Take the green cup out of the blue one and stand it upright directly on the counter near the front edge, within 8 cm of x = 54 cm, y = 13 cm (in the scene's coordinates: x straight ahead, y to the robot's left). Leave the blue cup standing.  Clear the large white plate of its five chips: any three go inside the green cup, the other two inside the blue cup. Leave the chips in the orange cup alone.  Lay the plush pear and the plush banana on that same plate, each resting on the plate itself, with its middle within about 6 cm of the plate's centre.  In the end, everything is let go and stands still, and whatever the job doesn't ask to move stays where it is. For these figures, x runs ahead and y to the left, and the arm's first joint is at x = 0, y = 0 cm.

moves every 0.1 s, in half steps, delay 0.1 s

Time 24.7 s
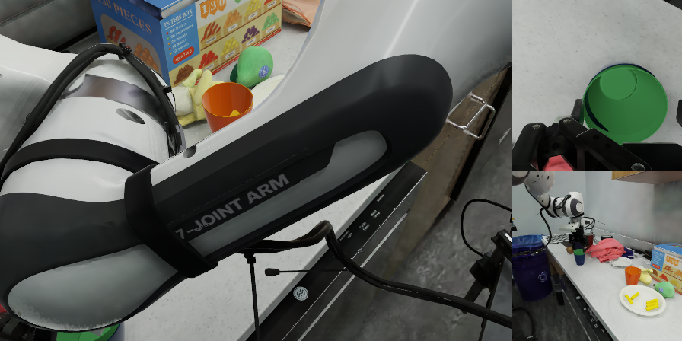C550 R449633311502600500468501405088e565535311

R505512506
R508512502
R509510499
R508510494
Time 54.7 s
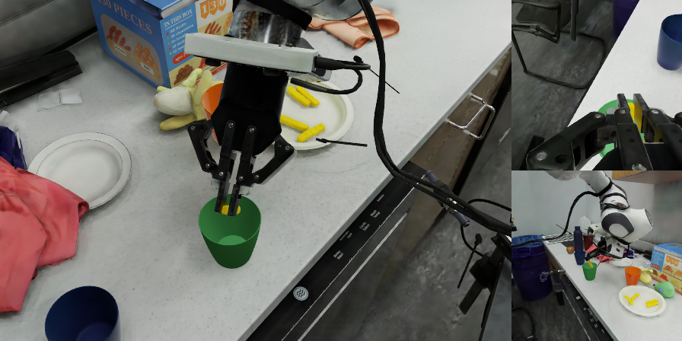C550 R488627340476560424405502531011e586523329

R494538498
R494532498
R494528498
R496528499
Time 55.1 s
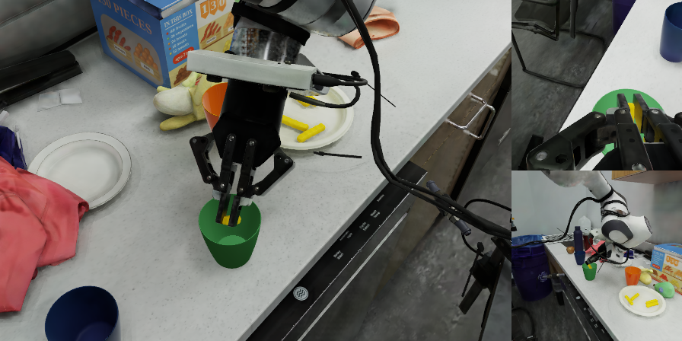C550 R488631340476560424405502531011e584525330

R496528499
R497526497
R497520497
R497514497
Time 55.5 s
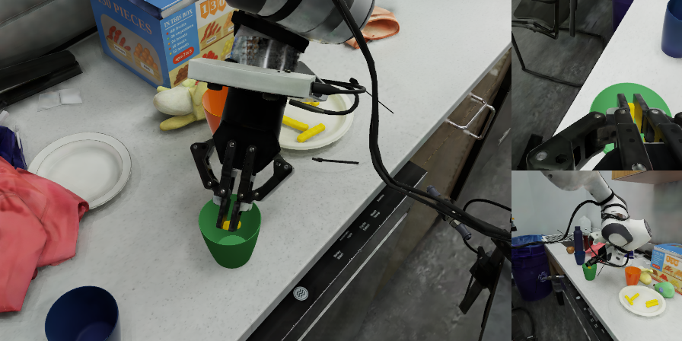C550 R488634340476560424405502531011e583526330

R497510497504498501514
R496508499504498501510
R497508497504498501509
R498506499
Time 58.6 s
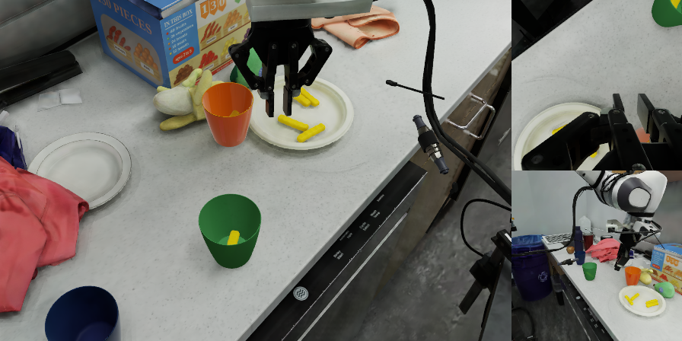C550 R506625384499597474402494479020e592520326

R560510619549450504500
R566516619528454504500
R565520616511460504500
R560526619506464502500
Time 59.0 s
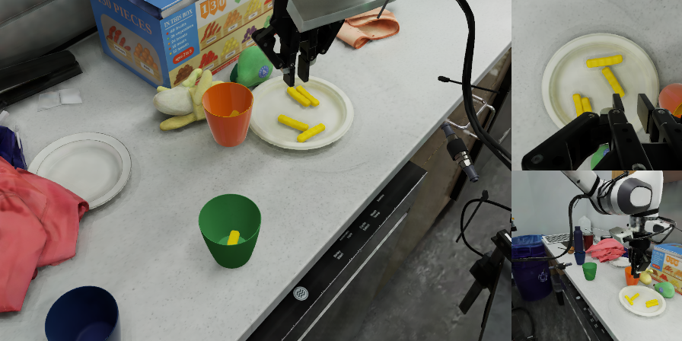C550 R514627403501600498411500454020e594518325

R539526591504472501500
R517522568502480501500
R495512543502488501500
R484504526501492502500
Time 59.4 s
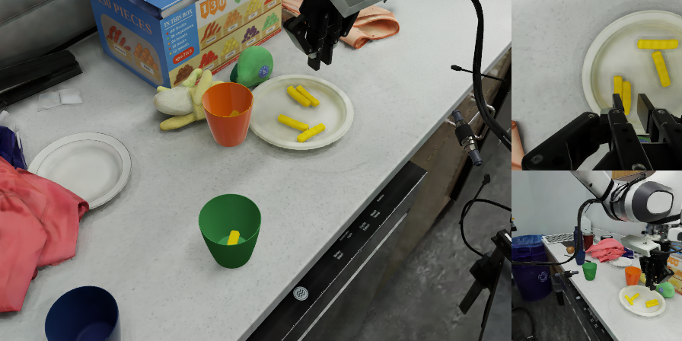C550 R524631415501600499419501442020e594520329

R482500518
R485498514
R485498514
R486498512
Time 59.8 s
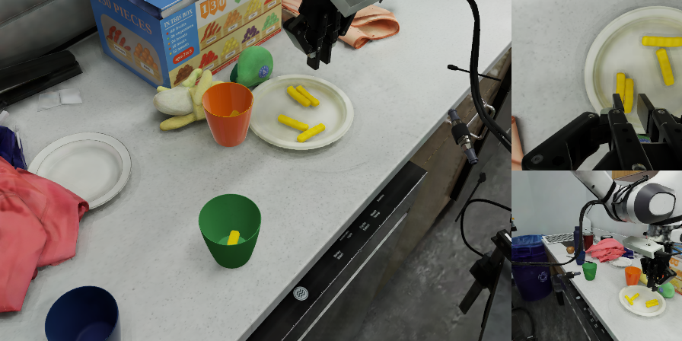C550 R523631416501600500420501440020e594521330

R488498511
R491500508
R494502505
R496502501
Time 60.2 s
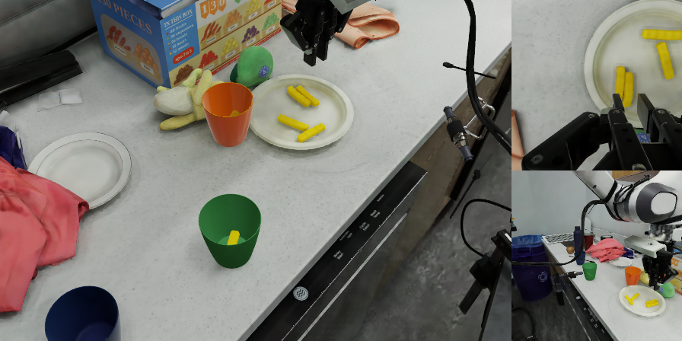C550 R522631418500600500420500440020e593521331

hold
hold
hold
hold
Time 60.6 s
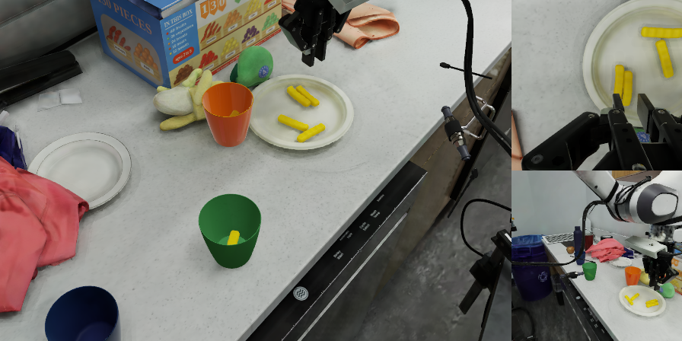C550 R521631418500600500420500440020e593521331

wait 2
R504506495
R507516492
R515542479
R522564469
R522558469
R521560471
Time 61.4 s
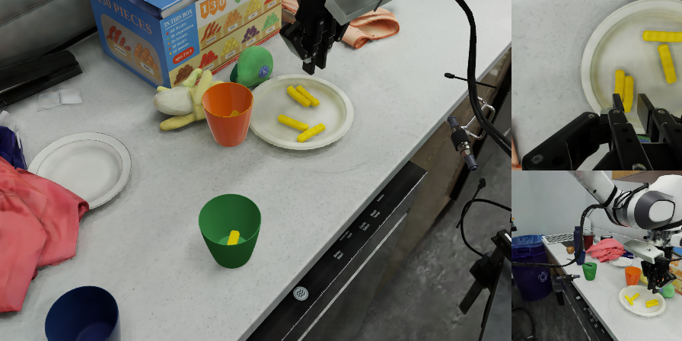C550 R522636416500600500420500440020e592522332

R518554476
R515550479
R514544481
R510538486
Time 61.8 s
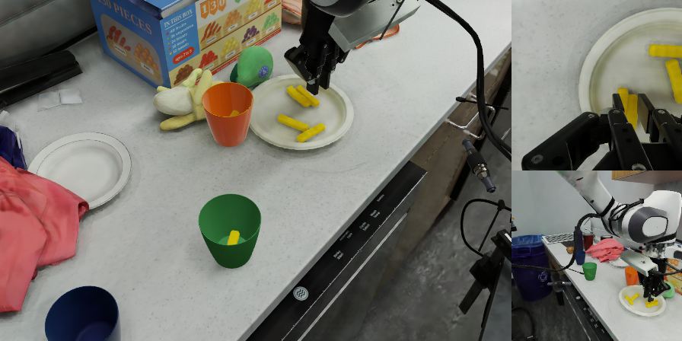C550 R524644414500600500420500441020e591522332

R508532488
R507528490
R507526492
R507518492
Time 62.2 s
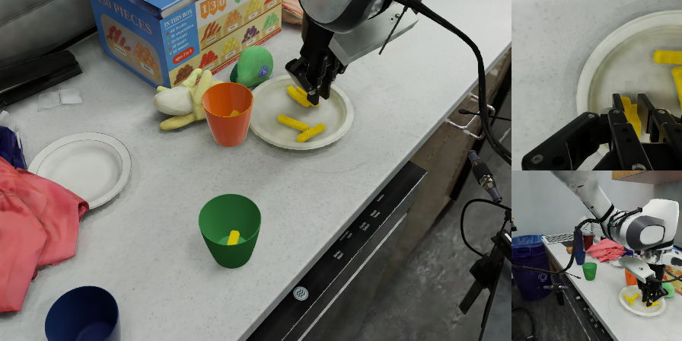C550 R524648413500600500420500441020e590523333

R507518492
R507520492
R507520492
R507516492
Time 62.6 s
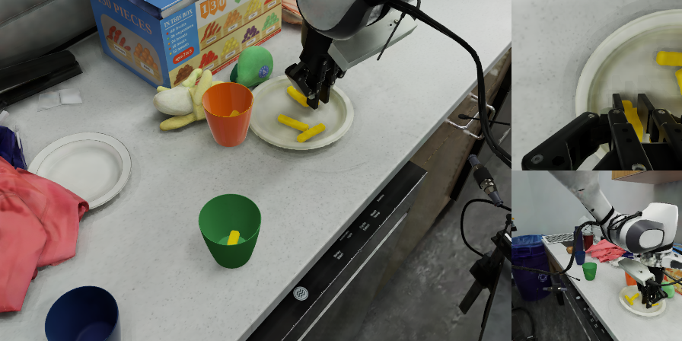C550 R524650413500600500420500441020e589524334

R507512492
R507508492
R507506492
R507504492
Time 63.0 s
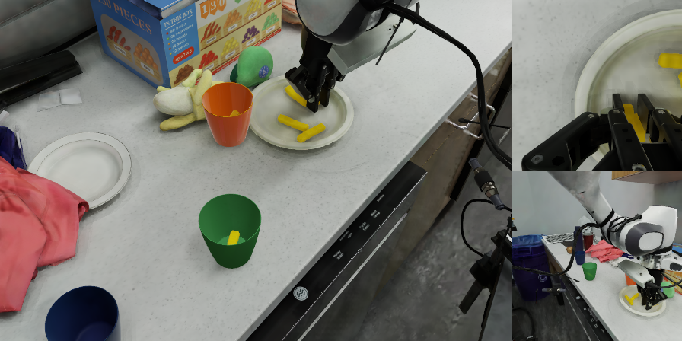C550 R524652413500600500420500441020e589524334

R504500493
R504498495
R504498495
R504498495
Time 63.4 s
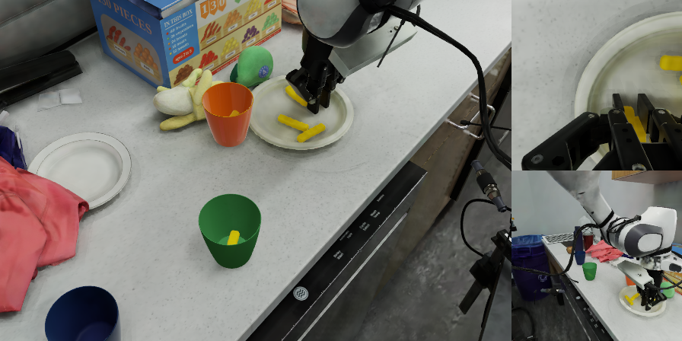C550 R525652413500600500420500440020e589524334

R504498495
R504498495
R501498496
hold
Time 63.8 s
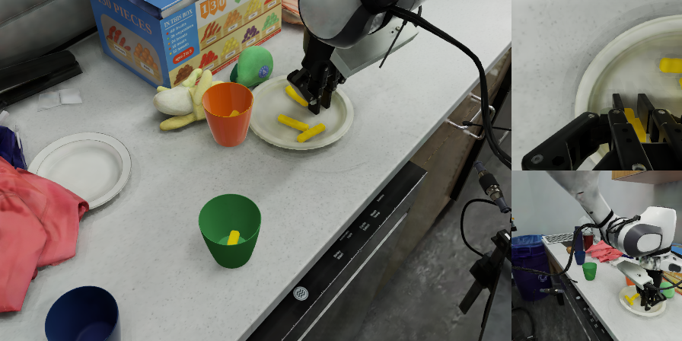C550 R525652412500600500420500440020e589524334

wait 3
R496498505
R493498508
R490498514
R486498517
R486498517
R486500517
R489500515
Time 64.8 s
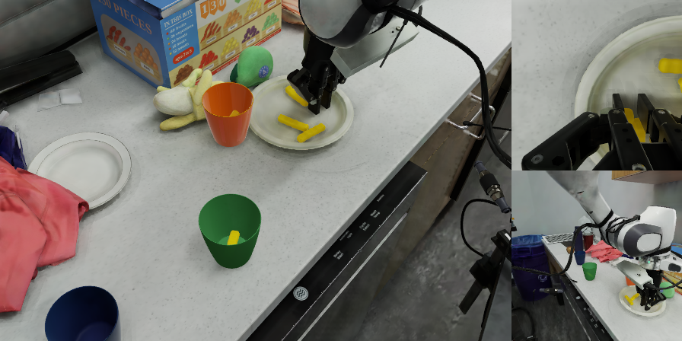C550 R525652412500600500420500440020e589524334

R489502515
R489502515
R489502515
R491502514
R495504509
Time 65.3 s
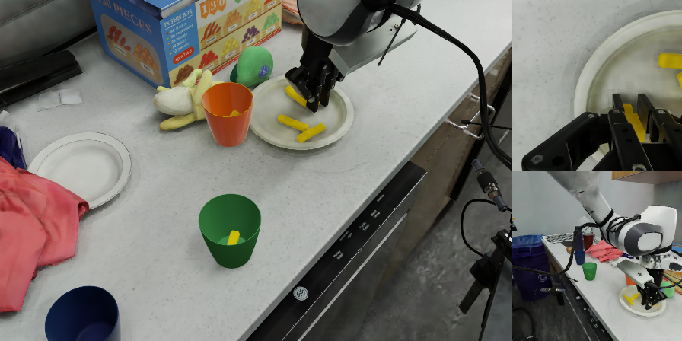C550 R524651414499600501420500440020e589524334

R498506506
hold
hold
hold
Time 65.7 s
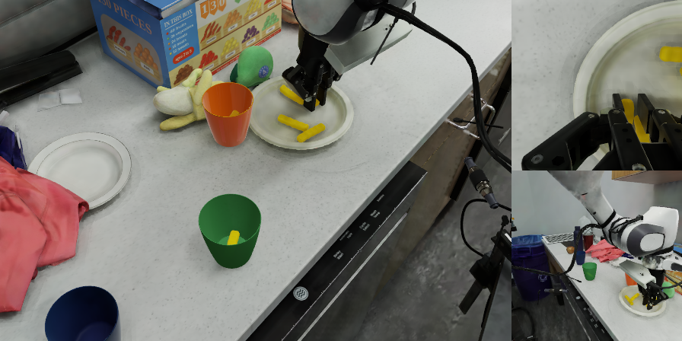C550 R523652415500600500420500440020e588525335

hold
R503498497
R503498497
R503498497
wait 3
R503500497500500500480
R503500497500500500480
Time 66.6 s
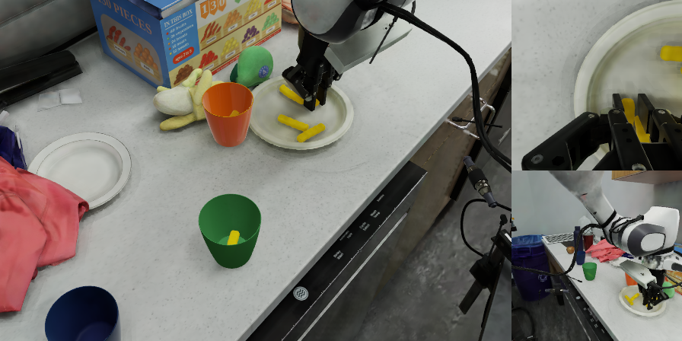C550 R523652415500600500420500440017e588525335

R501500496500500500484
R501498496500500500490
R501484496500500500490
R501470496500500500490
R500434492
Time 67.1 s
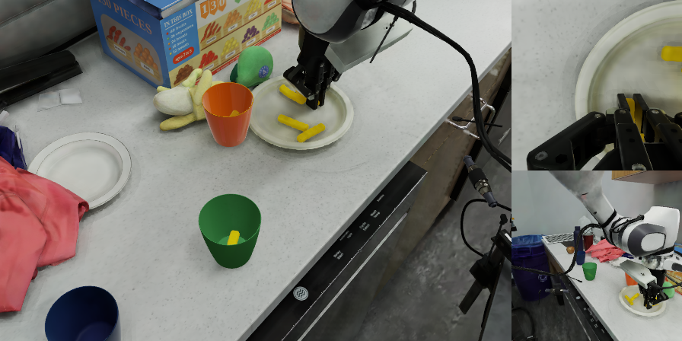C550 R524652415500600500420500440011e589525334

R499400489
R489374467
R480360448
R461380415491512495490
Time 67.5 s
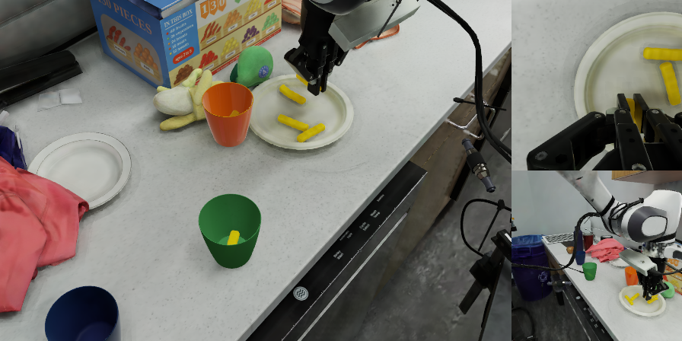C550 R522637411499600498420498440011e593521330

R446404389480526490490
R424442372468538488490
R405472366460544488490
R392492367460544488490
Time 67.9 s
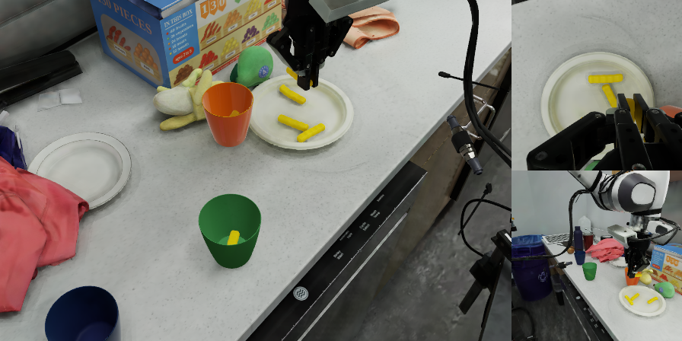C550 R514624390501598483413493451011e595518325

R384502373460544486490
R377504376463542484490
R372500377463542484490
R367492380463542484490
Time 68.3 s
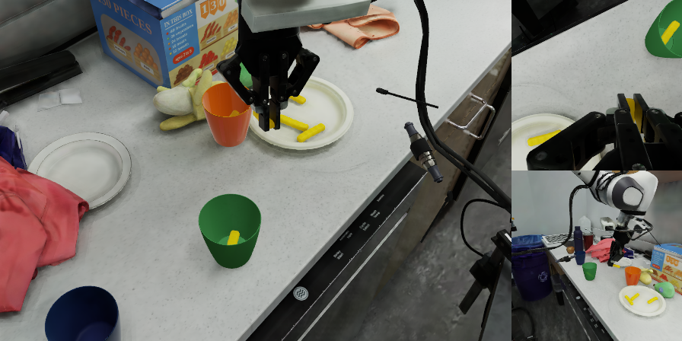C550 R497623367501592461405489471011e588521325

R365486381463542484490
R362482383465540485490
R362482383465540485490
R361480380463540484490
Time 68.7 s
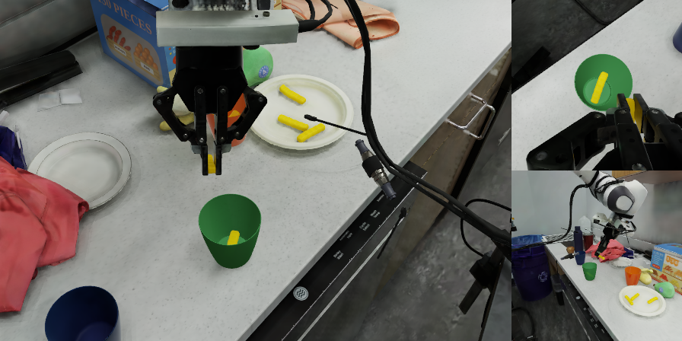C550 R479619346496583444401490492011e580526326

R361480380463540484490
R370482391465538485490
R380486400467534484490
R407492430477528487490
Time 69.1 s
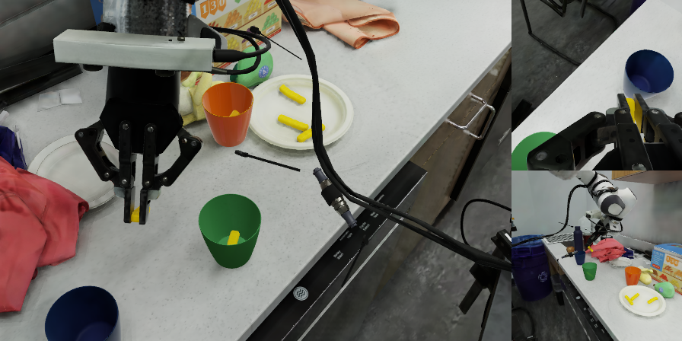C550 R461614326489570430401494510011e574531326

R426498454483522488490
R451504483492516491490
R466508500496512493490
R475510507500510494490
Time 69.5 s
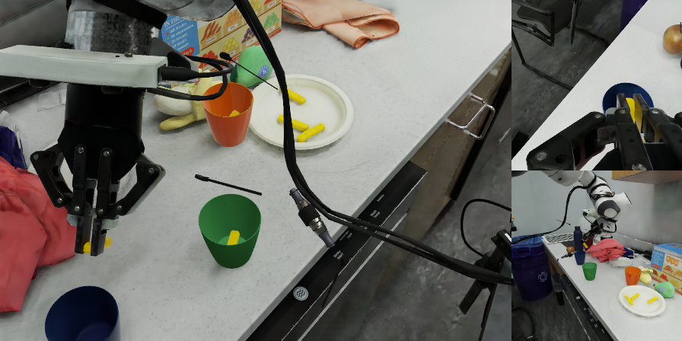C550 R454613319487566426401498516011e570534326

R479512508500510494490
R481512507500508494490
R483512507500508494490
R484512505501506496490
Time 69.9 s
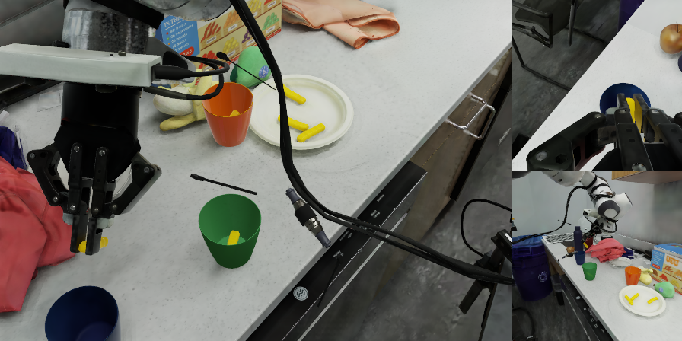C550 R453613320486565425402500518011e569535327

R488510505
R491506503
R496502501
hold
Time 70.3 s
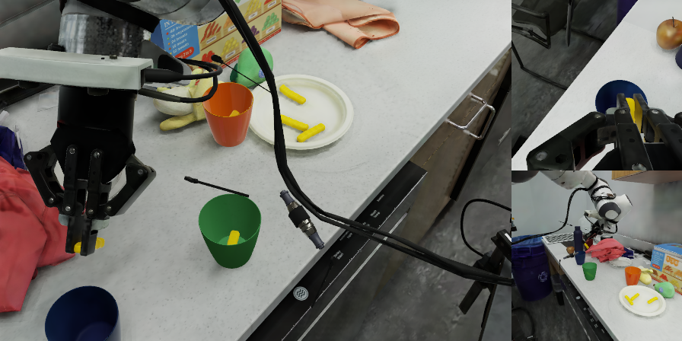C550 R452614320486565426402501519011e568536327

hold
hold
R504500501
R504500501
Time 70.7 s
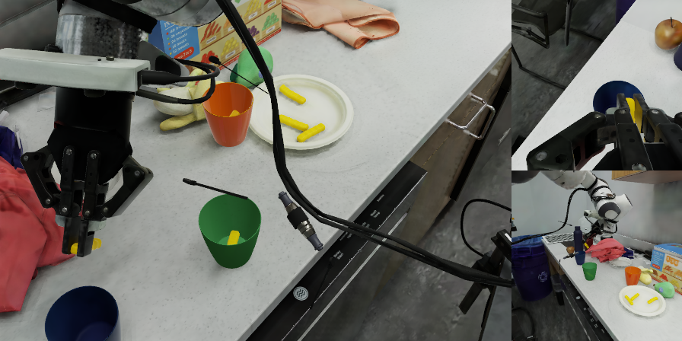C550 R451614320485566426402500520011e568536327

R504500501
R506500502
R504500501
R504500501
R504500499
R504500499
R504498499
R502500488
R497502476
R491508449
R483514426
R487512433
R492524445
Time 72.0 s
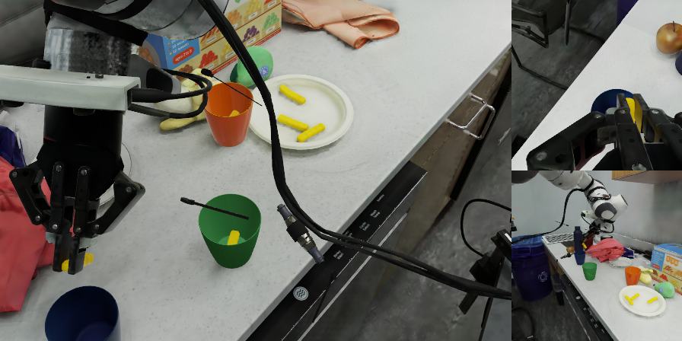C550 R449616313486567427402500518011e567536324

R495536461
R498554479496504499490
R500566487494504500490
R499566491493502502490
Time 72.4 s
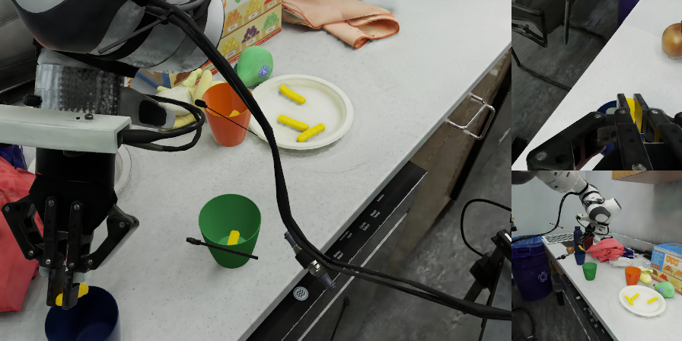C550 R448622309486568428402501520011e566537323

R496562493495500503490
R494552492495500503490
R492542491494500505490
R492534491494500505490
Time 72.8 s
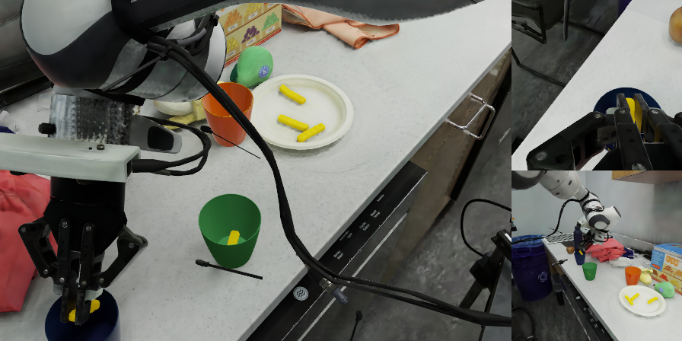C550 R449630309487568428402502520011e564539323

R492528491494500505490
R494524492494500505490
R492524491494500505490
R493524489494500505490
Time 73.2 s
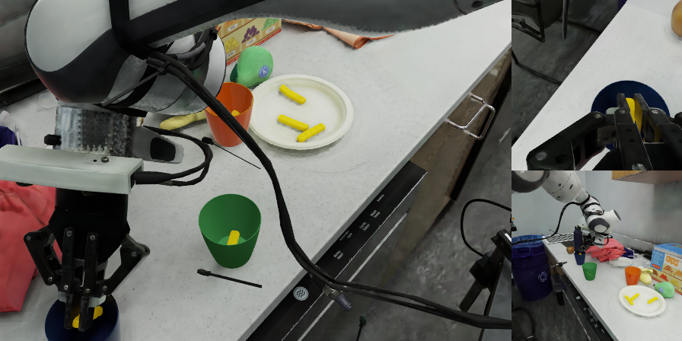C550 R449633309486568428402502520011e563540324

R493522489494498505490
R495518490494498505490
R494512492
R492508491496500505514
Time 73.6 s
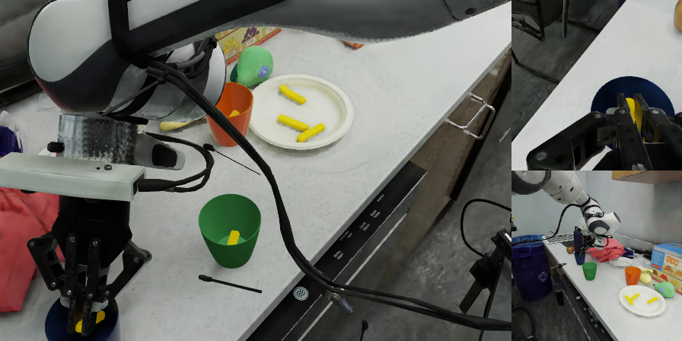C550 R449635309487567427402502520011e563541324

R492506491496500505513
R492506491495500503513
R496506493495500503505
R497504497
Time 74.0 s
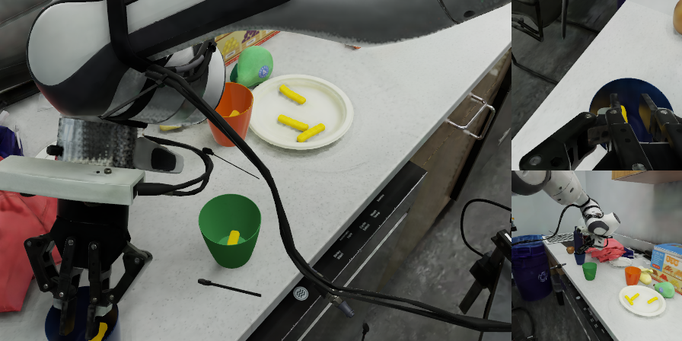C550 R448636308486567427402501520024e562541324

hold
hold
hold
hold
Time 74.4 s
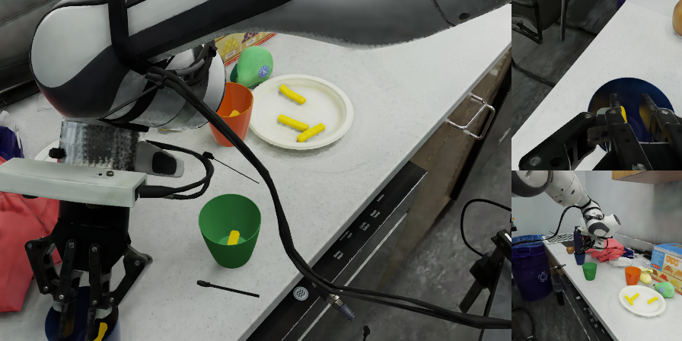C550 R448636308485566426402500520025e562542325

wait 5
R499486502
R499474502
R499442502
R502412501
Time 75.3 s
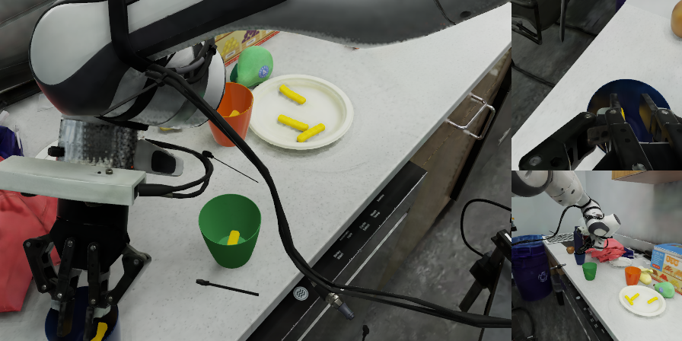C550 R447635308484566426402499520025e563540324

R514408510503496497500
R528414519506492495500
R556446555520480498500
R582474586534470500500
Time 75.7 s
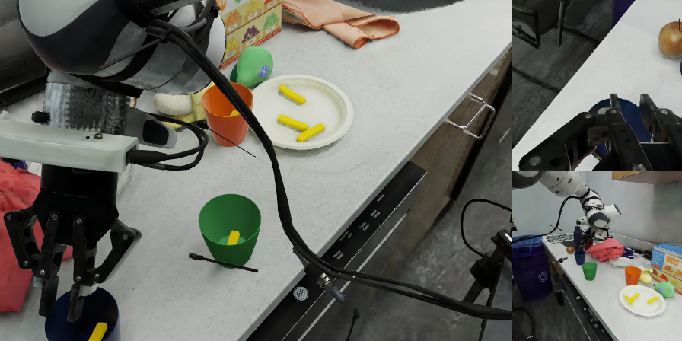C550 R448622310484567427402496518025e566536324

R607492614545460503500
R624498628551452505500
R638500630553448506500
R647498629553448506500
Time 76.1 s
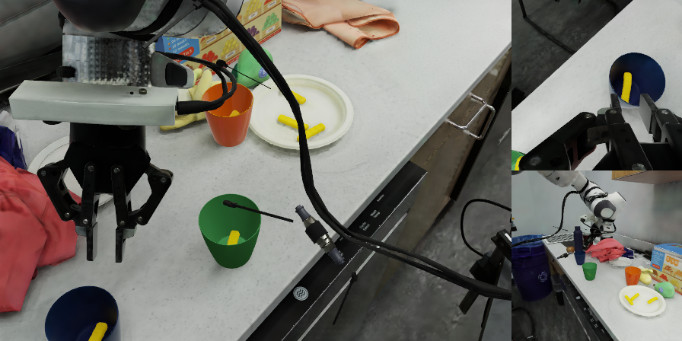C550 R460622328494583444401489495025e572531323

R652498626553448506500
R654498627555448506500
R649500629558446509500
R644502630559446512500
